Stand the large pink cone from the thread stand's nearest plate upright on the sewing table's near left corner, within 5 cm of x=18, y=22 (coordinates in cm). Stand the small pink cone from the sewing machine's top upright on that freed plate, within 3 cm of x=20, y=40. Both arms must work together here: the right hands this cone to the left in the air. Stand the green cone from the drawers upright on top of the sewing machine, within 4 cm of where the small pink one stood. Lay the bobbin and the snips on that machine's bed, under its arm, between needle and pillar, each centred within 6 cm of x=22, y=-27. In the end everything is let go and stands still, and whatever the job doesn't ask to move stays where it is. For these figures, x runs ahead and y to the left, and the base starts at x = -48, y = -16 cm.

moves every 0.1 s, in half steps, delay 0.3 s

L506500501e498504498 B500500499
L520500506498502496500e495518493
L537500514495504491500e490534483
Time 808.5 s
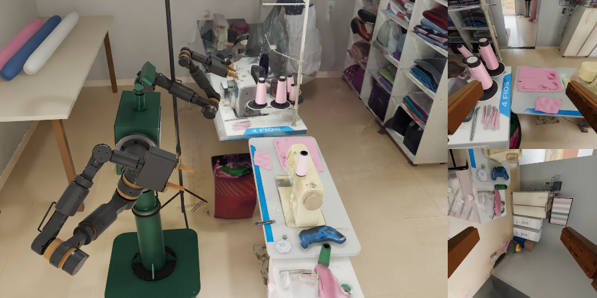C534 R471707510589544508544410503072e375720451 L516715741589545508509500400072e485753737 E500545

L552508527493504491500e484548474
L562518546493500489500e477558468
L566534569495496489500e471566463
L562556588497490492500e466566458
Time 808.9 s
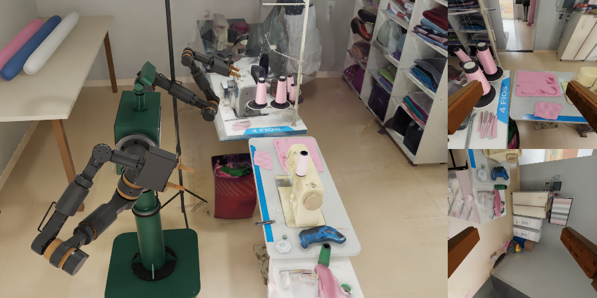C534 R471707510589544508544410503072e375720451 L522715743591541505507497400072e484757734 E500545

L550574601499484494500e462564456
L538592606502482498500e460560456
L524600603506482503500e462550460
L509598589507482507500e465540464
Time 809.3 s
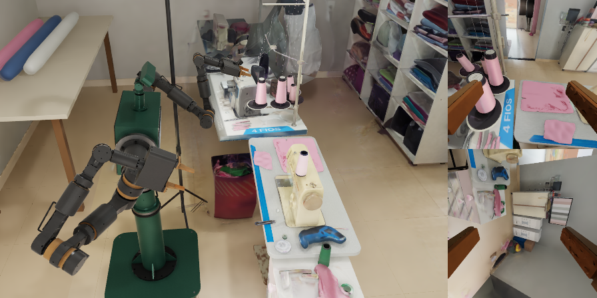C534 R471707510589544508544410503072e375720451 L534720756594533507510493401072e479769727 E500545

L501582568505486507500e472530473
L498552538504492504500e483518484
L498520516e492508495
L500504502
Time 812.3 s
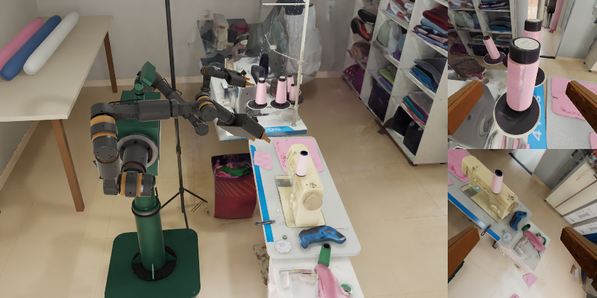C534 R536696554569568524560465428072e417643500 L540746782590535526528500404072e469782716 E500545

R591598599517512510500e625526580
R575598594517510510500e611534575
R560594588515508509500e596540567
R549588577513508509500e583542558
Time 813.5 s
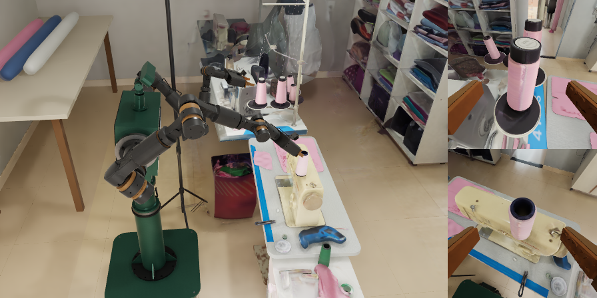C534 R576739599563570533547500412072e472655536 L539746783590535526528499404072e469782716 E500545

hold
R508508503 L512504503
R514516505 L522508506
R515520508 L525510508
R510514505 L516506506
R508512505 L514506503
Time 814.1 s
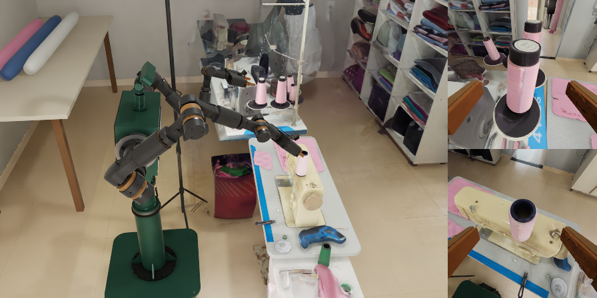C534 R577740600563570533547500412072e473656537 L541746783590534526527500404072e469782717 E500545

R512514505 L520506506
R512516505 L522508506
R510514505 L518508506
R509512507 L516506504
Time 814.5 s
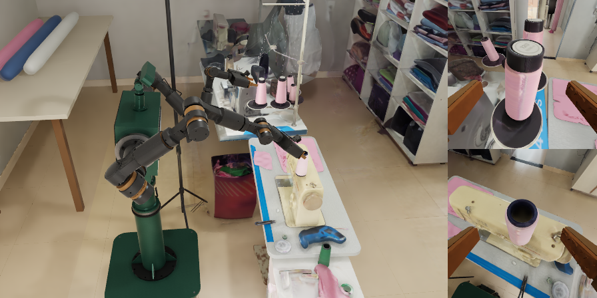C534 R579743601563570533547500412072e476658538 L545747784590534526527500404072e469782717 E500545

R510510505 L514506503
R508510505 L514506503
R508510505 L512504505
R506510503 L512504503
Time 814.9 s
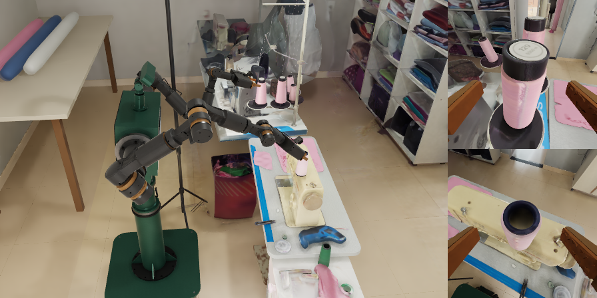C534 R582746602563570533547500412072e478660539 L549748785590534526527500404072e469782718 E500545

R506508503 L510504503
R506506503 L508504503
R504506502 L508502503
R504506502 L508502503
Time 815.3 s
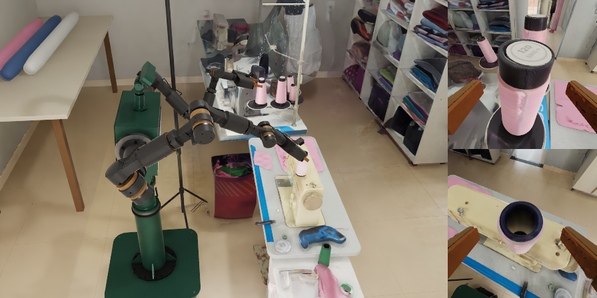C534 R583748603563570533547500412072e480662540 L551749786590535526527500404072e469782719 E500545

R504504502 L506502503
R504504502 L506502501
R504504502 L506502501
R504504502 L504502502
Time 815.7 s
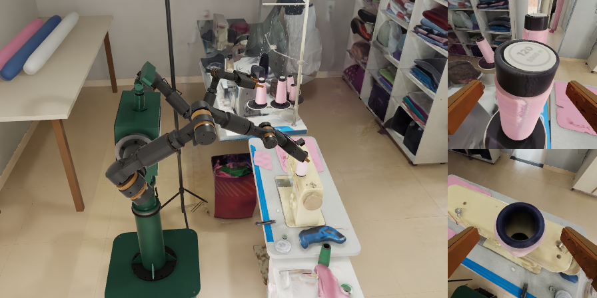C534 R584749603563570533547500412072e481663540 L553750786590535526527500404072e469782719 E500545

R504504502 L504502502
R502504502 L504502502
R502504500 L504502500
R502504502 L504502500
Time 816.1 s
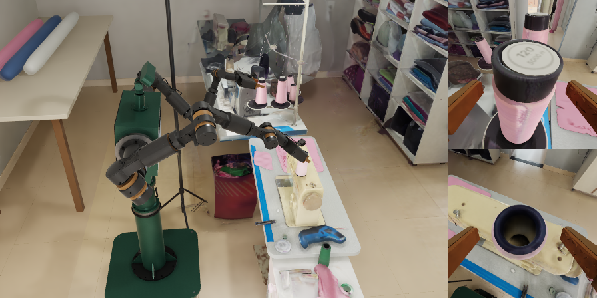C534 R585750603563570533547500412072e481664541 L554750787590535526527500404072e469782719 E500545

R502504502 L504502500
R504502500 L504502502
R504502500 L504502502
R502504502 L506502501
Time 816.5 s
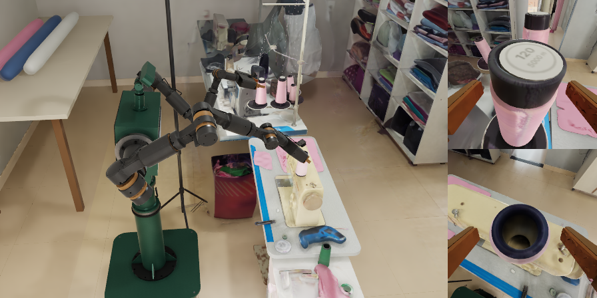C534 R585750604563570533547500412072e482664541 L555751787590535526527500404072e469782719 E500545

R502504502 L506500501
R502502502 L504500502
hold
hold
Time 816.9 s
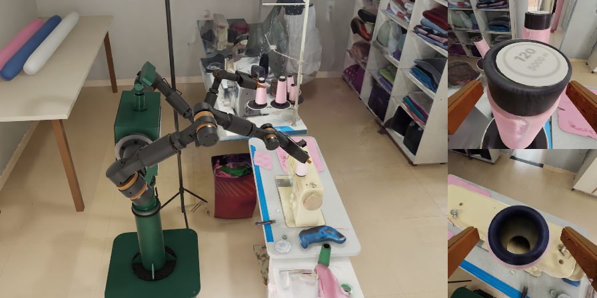C534 R586751604563570533547500412072e482665541 L556751787590535526527500404072e469782720 E500545

hold
hold
R500502500500500500460 L500502500500500500465
R500502500500500500460 L500502500500500500465
R500500500500500502466 L500500500500500500473
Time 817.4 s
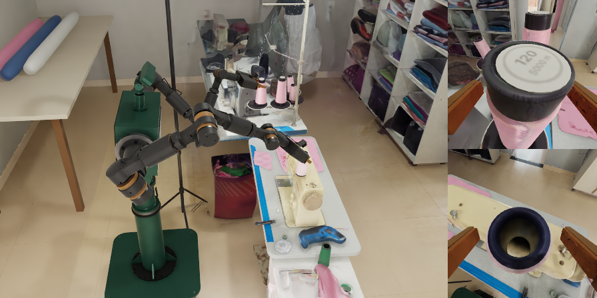C534 R586751604563570533547500412072e483665541 L556751787590535526527500404072e469782720 E500545

R500500500500500500477 L500500500500500500485
R500500500500500500489 L500500500500500500489
R500500500500500500490 L500500500500500500489
R502500500500500500490 L500500500500500500489
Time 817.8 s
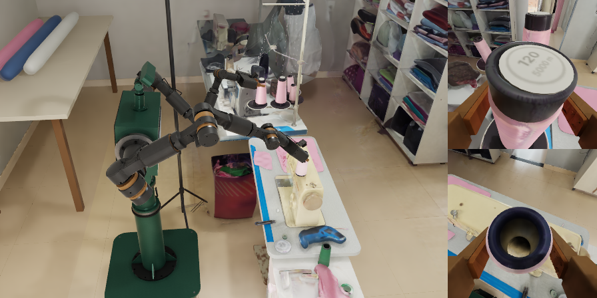C534 R586751604563570533547500412040e483665541 L556751787590534526527500404048e469782720 E500545

R500502500500500500490
R498494504 L499494490
R495486508 L500488480
R495482510 L502484476
R497484508 L502484478
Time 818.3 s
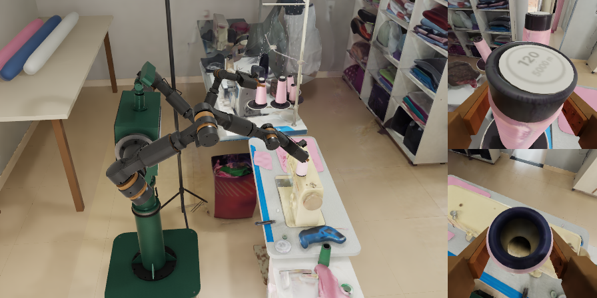C534 R586751604563570533547500412039e483665542 L556751787590535526528500404048e469782720 E500545

R497484510 L502484478
R495484510 L502482476
R495482510 L503482474
R497484508 L502484478
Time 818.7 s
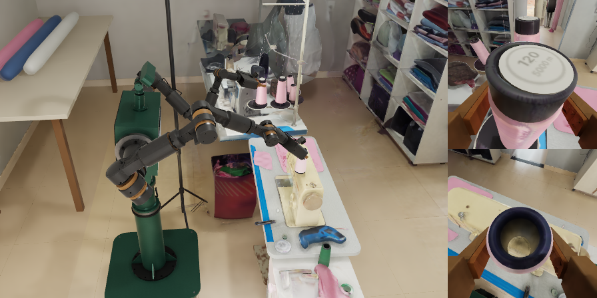C534 R585748606563570533547500412039e481664543 L557749783590535526527500404048e470780717 E500545

R497484508 L502484478
R495484510 L500484478
R495482510 L500482476
R497484508 L502484476
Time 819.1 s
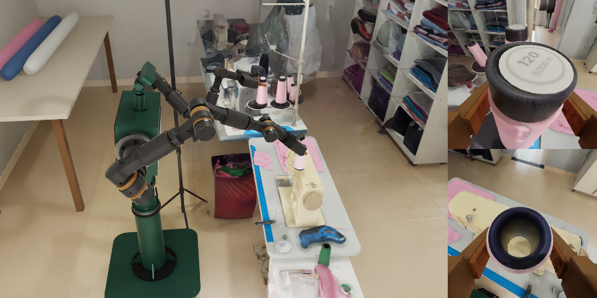C534 R584745608563570533547500412039e479662545 L557745778590535526527500404048e471778713 E500545

R497484508 L502484476
R495482510 L502484476
R497482510 L502482476
R497484510 L500484478
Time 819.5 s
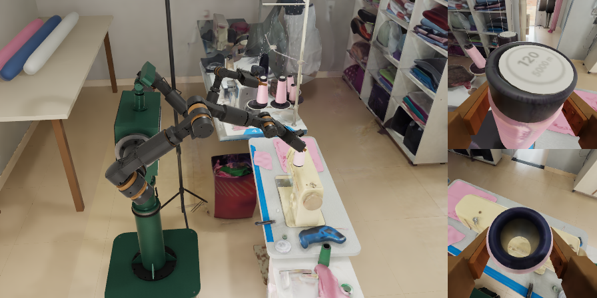C534 R583741610563570533547500412039e477661546 L557742773590535526527500404048e471776710 E500545

R497484510 L500484478
R497482510 L502484478
R495482508 L502482476
R495484508 L502484478
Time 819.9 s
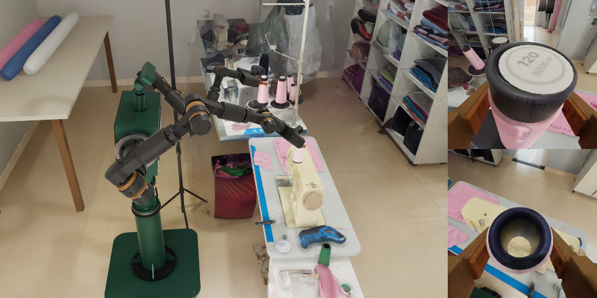C534 R582738612563570533547500412039e475660548 L557739768590535526527500404048e472774706 E500545

R500492504 L501492488
hold
hold
hold
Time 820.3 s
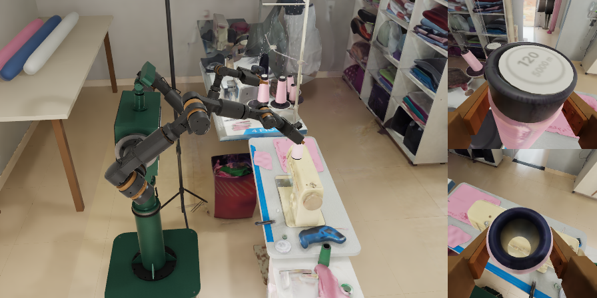C534 R581734613563570533547500412039e474659549 L558736764590535526527500404048e472772704 E500545

L502508496500502500490e498506502
L509534487502510502490e488522503
L514568475502520504490e473542505
L513598465502526504490e459562508
L506616456504528504490e445574511
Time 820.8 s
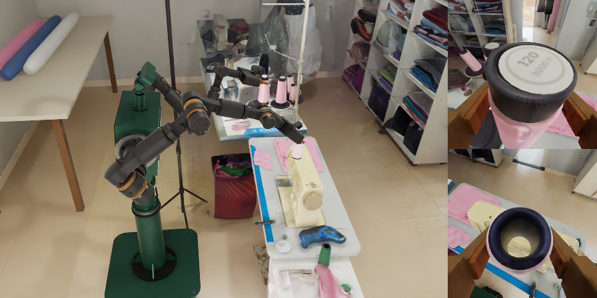C534 R581734613563570533547500412039e474659549 L558737763591535524525500403048e471774704 E500545

L497628451502530504490e435580512
L487628448500532502490e427576511
L477622452498530500490e425570511
L468606457496524500490e425562509
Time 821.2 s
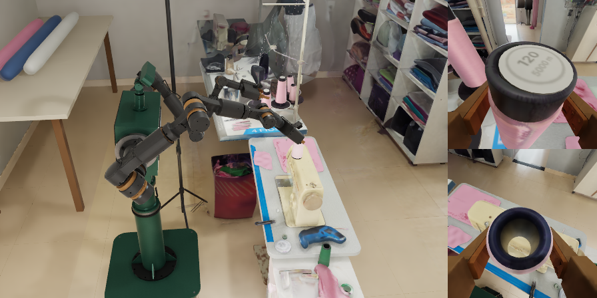C534 R581734613563570533547500412039e474659549 L561757754593536506505502400048e463786705 E500545

L465588464496520500490e433550510
L470564473498516500490e447536507
L481540486498508500490e468520503
L492516495e486508501
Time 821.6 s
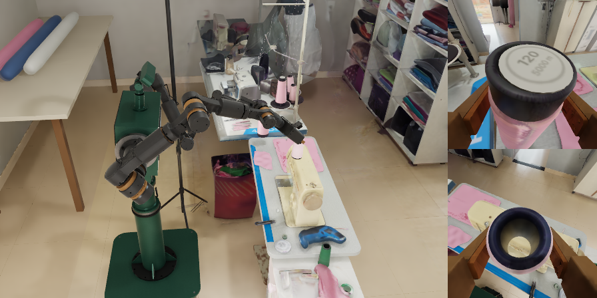C534 R581734613563570533547500412039e474659549 L556780744592535485484500401048e448799707 E500545

hold
hold
hold
hold
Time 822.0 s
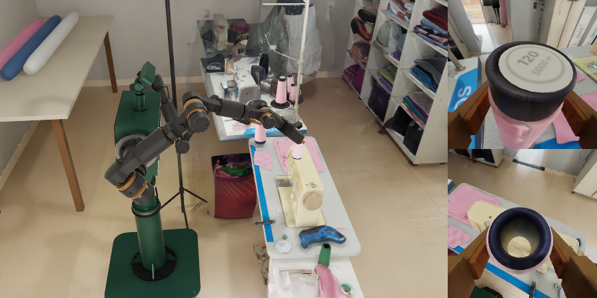C534 R581734613563570533547500412039e474659549 L553787741592535480479499402048e442804708 E500545

L500504500
L500508500
L500510500
L500510500
L500508500
L500508500
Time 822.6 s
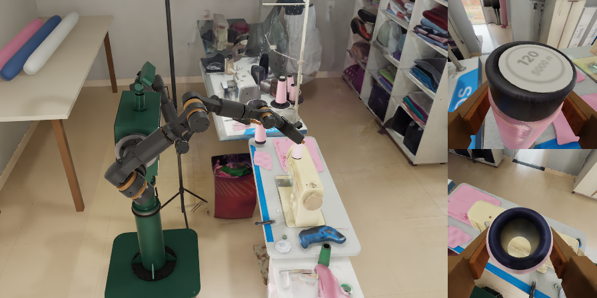C534 R581734613563570533547500412039e474659549 L553787741592534480479499402048e441804708 E500545

L500508500
L500506500
L500506500
L500506500
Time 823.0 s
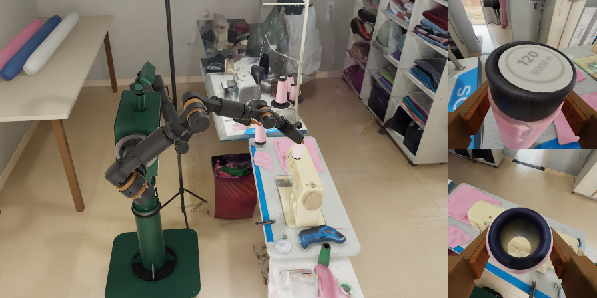C534 R581734613563570533547500412039e474659549 L553788741592534480479499402048e440804708 E500545

L500506500
L498504500
L498504500
L500506500
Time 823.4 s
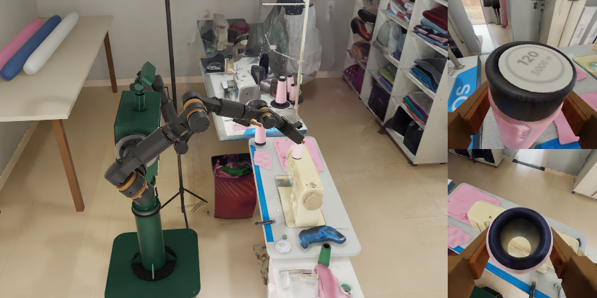C534 R581734613563570533547500412039e474659549 L553790741592534480479499402048e440805708 E500545

L500506500
L500506500
L500506500
L500504500
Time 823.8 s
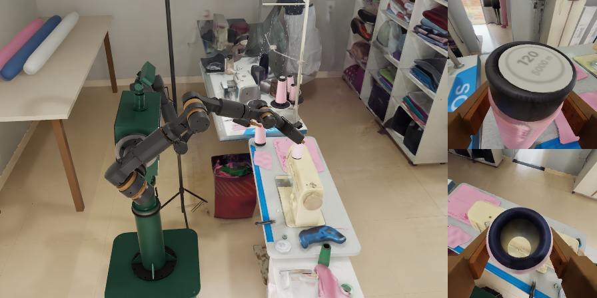C534 R581734613563570533547500412039e474659549 L553791741592534480479499402048e439805708 E500545

hold
hold
hold
hold
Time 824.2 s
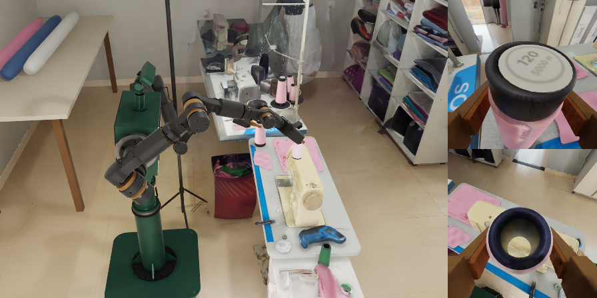C534 R581734613563570533547500412039e474659549 L553791741592534480479499402048e439805708 E500545

L500500500500500500525
L500500500500500500525
L500500500500500500518
L498498502500500500506
L494488501
L492478501
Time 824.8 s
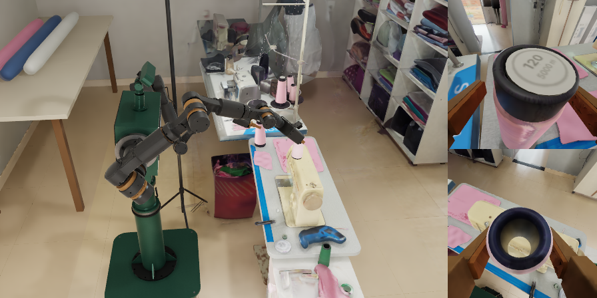C534 R581734613563570533547500412039e474659549 L553791741592534480479499402069e439805708 E500545

L490474503
L492478503
L492478503
L492474501
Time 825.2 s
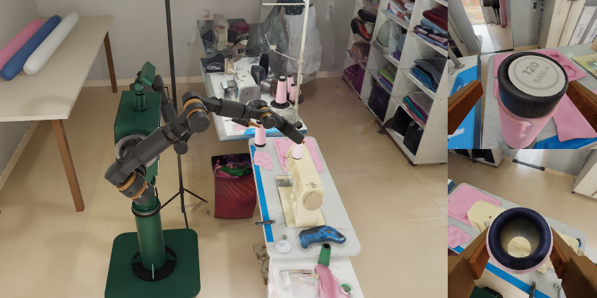C534 R581734613563570533547500412039e474659549 L552789741592534480479499402072e440805708 E500545

L490472503
L490474503
L492474503
L492474503
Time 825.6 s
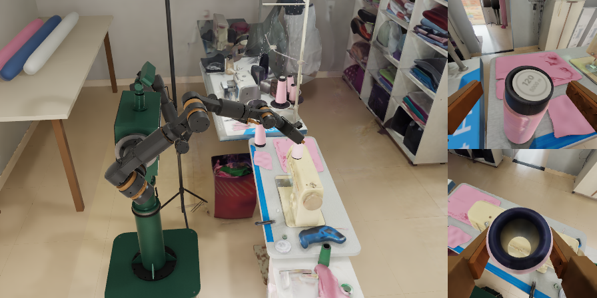C534 R581734613563570533547500412039e474659549 L550784741592534480479499402072e441804708 E500545

L490474503
L492476501
L496486502
L500496502
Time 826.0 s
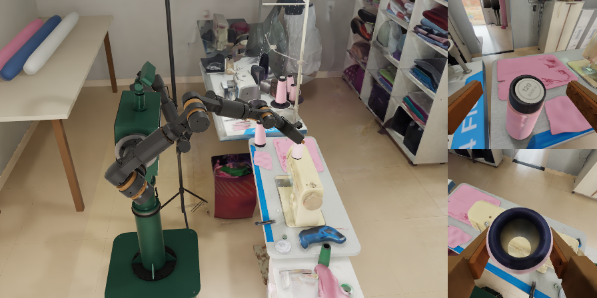C534 R581734613563570533547500412039e474659549 L548779742592534480479499402072e444803709 E500545

hold
hold
R492496521500492502490e504502502
R471482572498474504490e510508503
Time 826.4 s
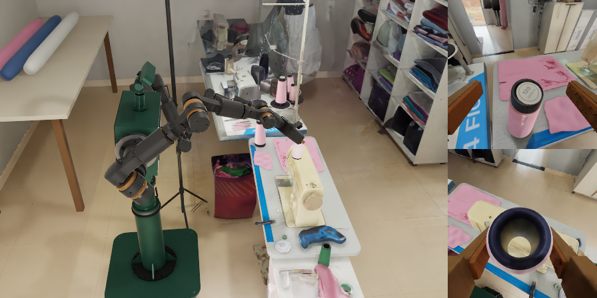C534 R581734613563570533547500412039e474659549 L547776742592534480479499402072e445802710 E500545

R446462619498454504490e518514502
R432440638500442502490e524518500
R432430626504442498490e526520501
R443432595506450497490e522518500
R463454553504470498490e514512499
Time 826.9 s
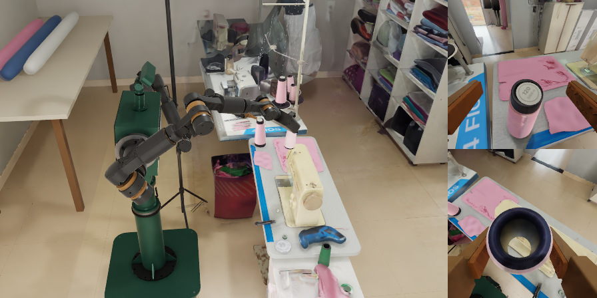C534 R573728631551572546567499426039e476660550 L547776742592534480479499402072e445802710 E500545

R488480519502490500490e506506501
R498498504
hold
hold
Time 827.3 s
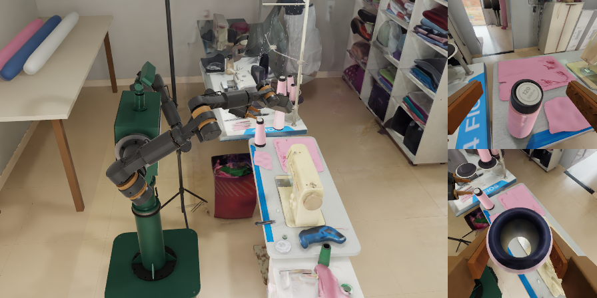C534 R563717647536570561586500449039e480663549 L547776742592534480479499402072e445802710 E500545

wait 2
L505498490500504500500e504498500
L524490462500514498500e516490502
L547480426498526496500e530482505
L563470394496538496500e543472508
L567458368497548494500e555460511
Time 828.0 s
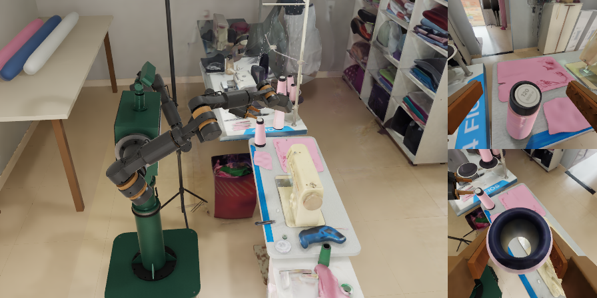C534 R562717647536570561586500450039e480664550 L548776741591534478476499403072e446801710 E500545

L563446349497554492500e563452512
L550436340495558491500e565444512
L536428339493560489500e565436512
L519424345491558489500e563432512
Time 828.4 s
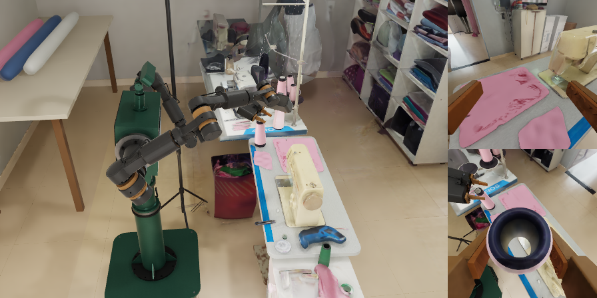C534 R562717647536570561586500450039e480664550 L559770720584530454452498412072e454796711 E500545

L502422358491556491500e559430512
L488422374493552493500e555428511
L482426394492544495500e547430511
L478434415490538495500e537438508
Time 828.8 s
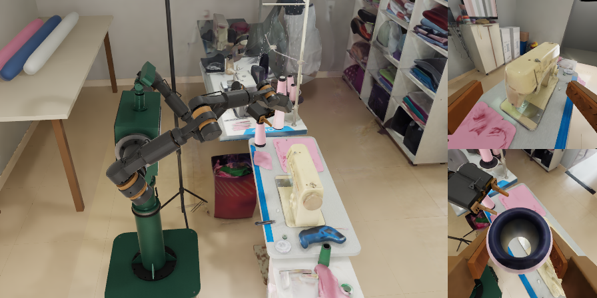C534 R562717647536570561586500450039e480664550 L566754681553520418416499446072e468782714 E500545

L478446438492530497500e529446507
L484458458494522499500e522460504
L490474475496512498500e512476503
L497490492e504492500
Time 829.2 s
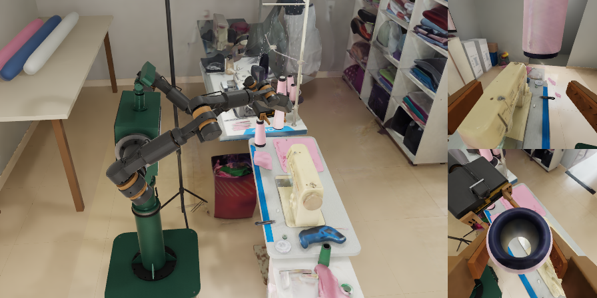C534 R562717647536570561586500450039e480664550 L562740660525513404403500475072e477769716 E500545

hold
hold
hold
hold
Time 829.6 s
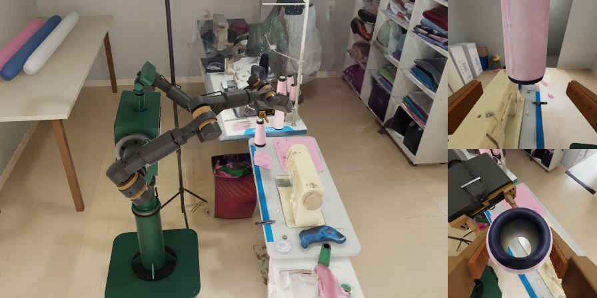C534 R562717647536570561586500450039e480664550 L560736655517511402401500483072e480764717 E500545

L501494490
L502488480
L502484476
L502488484
L502488484
L504486478
L505486474e506488503
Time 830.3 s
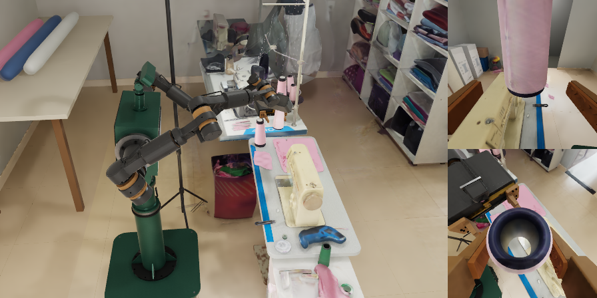C534 R562717647536570561586500450039e480664550 L560734652517510402401501483072e480762715 E500545

L502490484e505494509
L501492486
L502486480
L502484476
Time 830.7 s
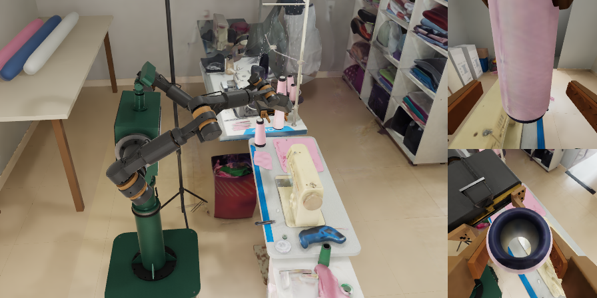C534 R562717647536570561586500450039e480664550 L561731648517510402401501483072e481760714 E500545

L502490484
L501496494
hold
hold
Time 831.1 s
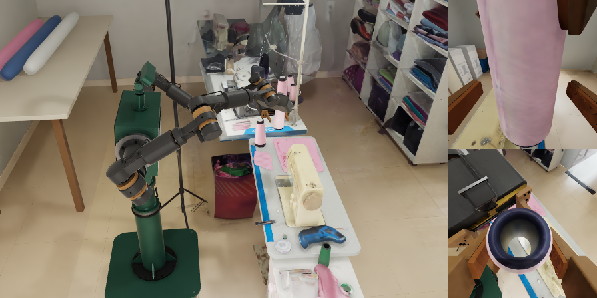C534 R562717647536570561586500450039e480664550 L562729644517510402401501483072e482759713 E500545

hold
L500500500500500502460
L500500500500500502460
L500500500500500500469
L500500500500500500481
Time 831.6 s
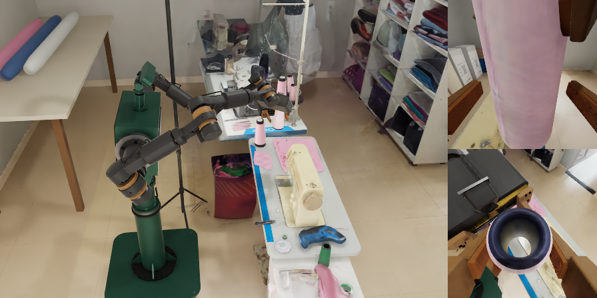C534 R562717647536570561586500450039e480664550 L562728644517510402401500483068e482758713 E500545

L500500500500500500489
L500500500500500500489
L500500500500500500489
hold
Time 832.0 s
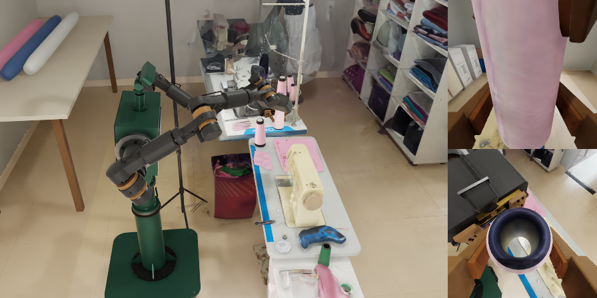C534 R562717647536570561586500450039e480664550 L562728644517510402401500483044e482758713 E500545

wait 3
R500500500500500500519
R500500500500500500519
R500500500500500500512
R500498500
R495490491
R491484485
